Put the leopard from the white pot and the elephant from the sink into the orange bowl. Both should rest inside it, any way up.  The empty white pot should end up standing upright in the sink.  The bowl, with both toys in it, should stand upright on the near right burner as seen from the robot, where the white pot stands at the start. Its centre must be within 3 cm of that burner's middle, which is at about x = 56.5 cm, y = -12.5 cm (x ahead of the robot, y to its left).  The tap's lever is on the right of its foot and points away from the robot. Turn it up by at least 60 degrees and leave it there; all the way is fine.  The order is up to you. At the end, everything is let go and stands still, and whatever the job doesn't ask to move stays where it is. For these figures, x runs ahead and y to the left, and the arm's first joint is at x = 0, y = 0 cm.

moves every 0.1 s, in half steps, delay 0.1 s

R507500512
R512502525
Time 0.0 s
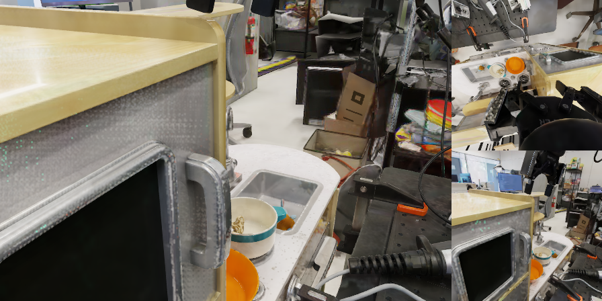C525 R500511337480598500443488419088e618402303

R525504550
R535506574
R533506570
R533514574
R531522576
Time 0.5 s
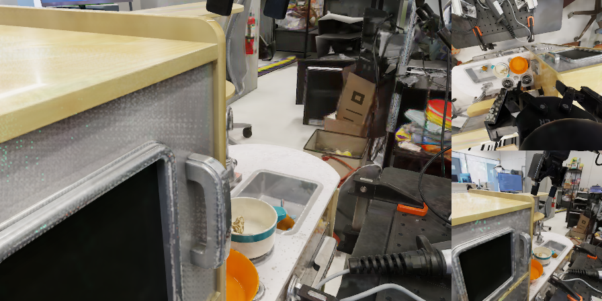C525 R504513345480598500442488420088e618402305

R532532583
R523528570
R517542569
R508554568
R508566572
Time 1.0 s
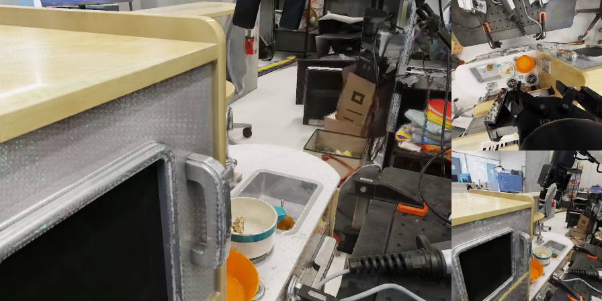C525 R510518357480598500442488420088e616402307

R504558563
R501564560
R493570558
R489578560
R488566552
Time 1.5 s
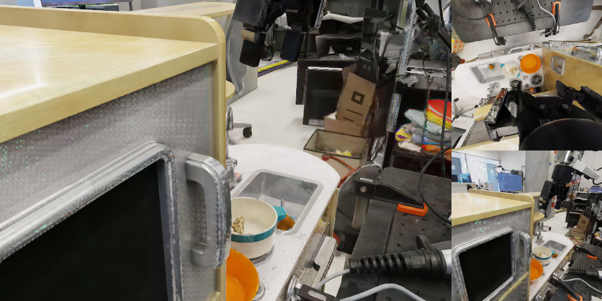C525 R511529367480598501442489419088e607402314

R485570555499502502500
R483572558499504502500
R483578563499506502500
R483568556
R483572558497510501500
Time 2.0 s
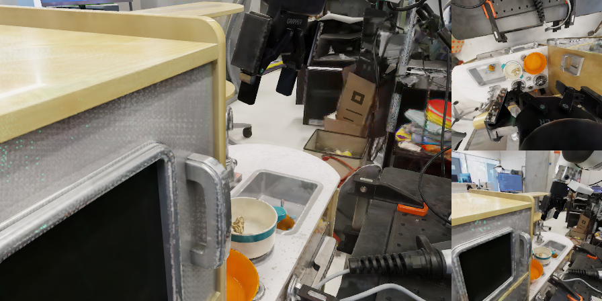C525 R511542374480598500440488421088e596405322

R480576559497514501500
R483584563496518499500
R483570556497514501500
R483576556494518501464
R480580556494524501464
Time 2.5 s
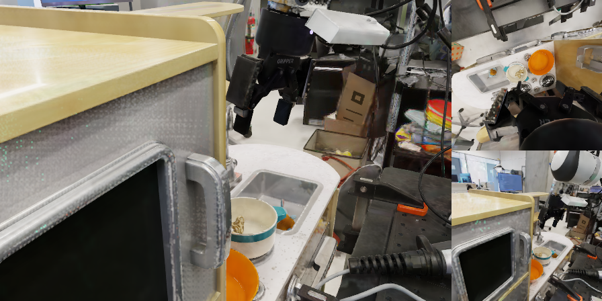C525 R511555382481598500433487427087e583410330

R478586555493530503467
R477592557492536502477
R477598557492540502487
R476584551492538502500
R474584550492540502500
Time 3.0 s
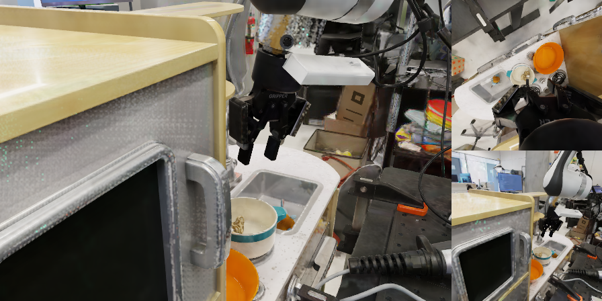C525 R511570390482598499420484442052e573419339

R474586550491544503500
R475576546491540503500
R475580548492540502500
R476576547492540502500
R476570544493538503500
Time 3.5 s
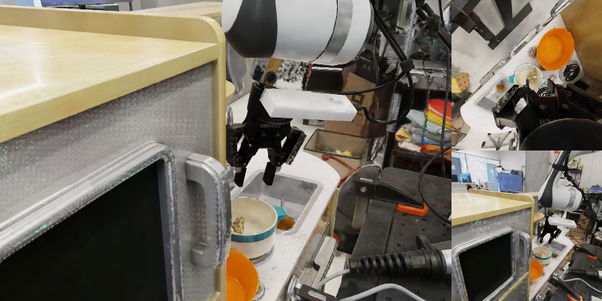C525 R510584396482598497409482463052e565430348

R477556538495530504500
R480548534495526504500
R480540530498524503500
R480534527498522503500
R480530523498518503500
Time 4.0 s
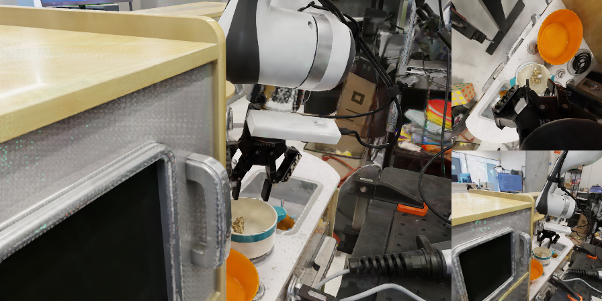C525 R509593401482598497404482478052e561438353

R483526522498516503500
R486524522498516503500
R486522522498516503500
R487522520498514503500
R486518517498512503500
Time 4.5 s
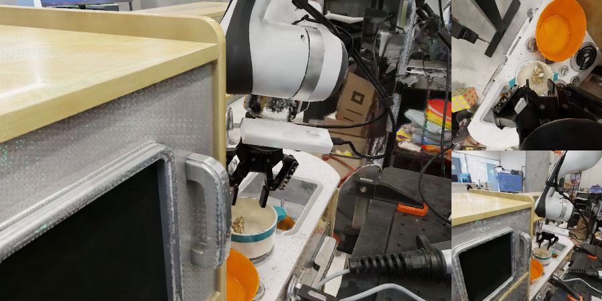C525 R508597403482598497403482485052e559442355

R487512516498510503500
R487508513499508504500
R488504511499506504500
R489502509499506504500
R489502509501506503500
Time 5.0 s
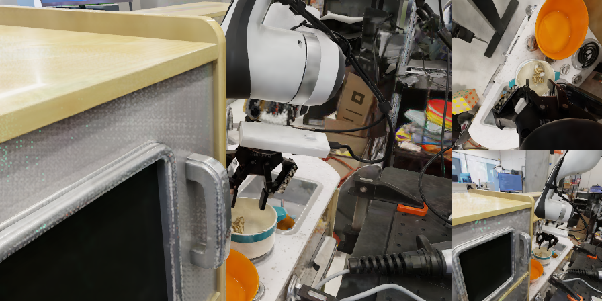C525 R508599404482598497403481488052e559443356

R490502508
R492504504
R496504502
hold
hold
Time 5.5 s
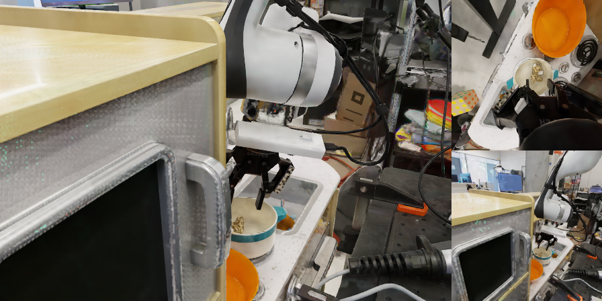C525 R507599405480598497402480490052e559444356

hold
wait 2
R496510499497504501500
R493524500496508499500
R487550498493510500500
R482572498493510500500
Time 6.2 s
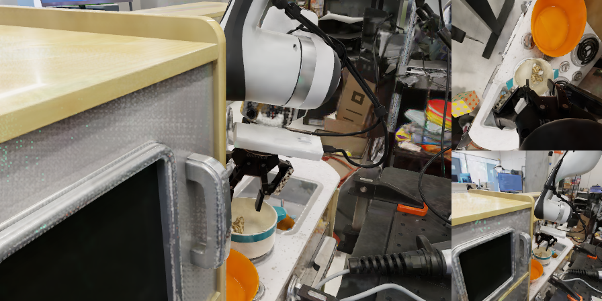C525 R506601405480598497402480493052e558446357

R482580498494506498500
R482580498
R483566501
R483552503
R487532506
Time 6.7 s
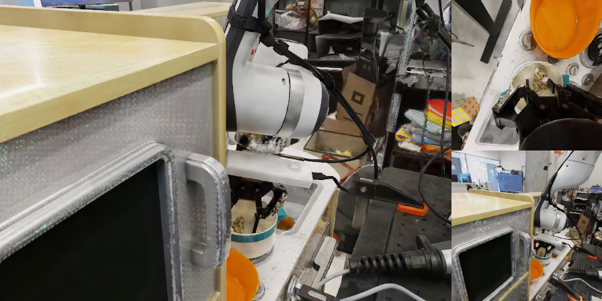C525 R504613404481598495402481497052e555456360

R492518504
R495506504
R496502502
R496500502502500501460
R497500501502500501460
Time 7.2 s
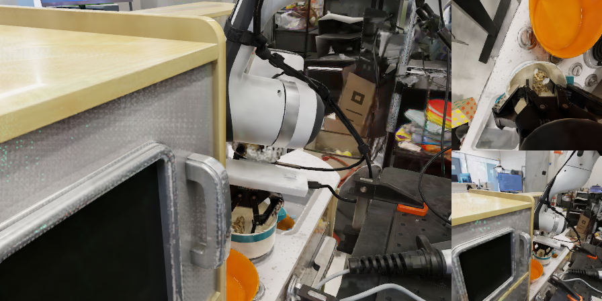C525 R503616404481598495402481497051e554459360

R498500499500500500460
R500500500500498500461
R500500500500498500470
R500500500500498500470
R500500500500498500470
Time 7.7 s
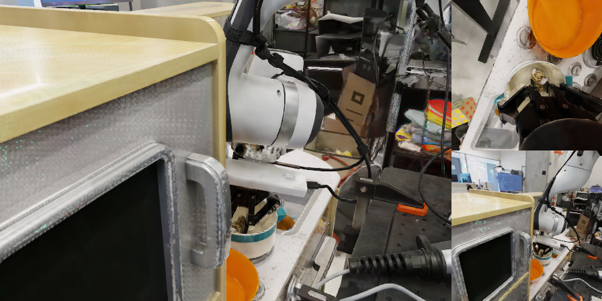C525 R503616404480598495402480497029e554459360

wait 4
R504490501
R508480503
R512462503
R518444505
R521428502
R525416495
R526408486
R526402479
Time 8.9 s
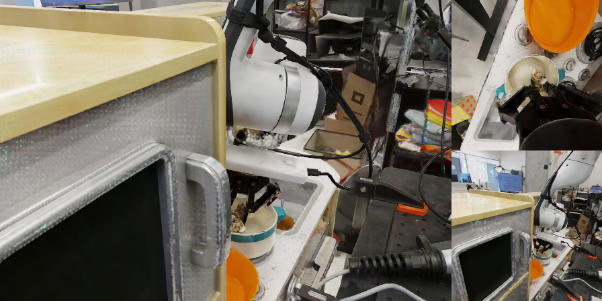C525 R502609407479598497402479497029e556454360

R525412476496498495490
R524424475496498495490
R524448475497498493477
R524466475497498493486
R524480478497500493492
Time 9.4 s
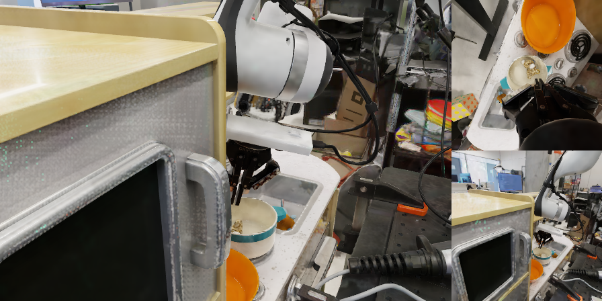C525 R502598407477597496403477496004e559445357

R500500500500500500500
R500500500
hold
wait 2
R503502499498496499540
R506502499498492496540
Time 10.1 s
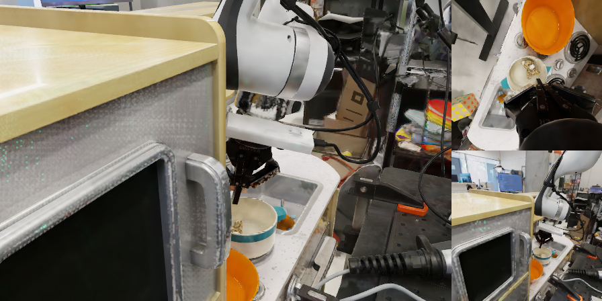C525 R503597406477597496403477496002e559444357

R508506496494482494540
R512508493491472492540
R516510494488464490533
R521510497487462487524
R522510500487462487514
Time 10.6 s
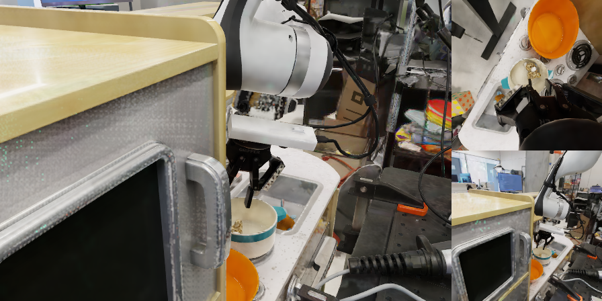C525 R504599404482598489404480482050e559445357

R520510499489464488505
R515520495491470489500
R512530493492476490500
R507550490496484492500
R503568488497490493500
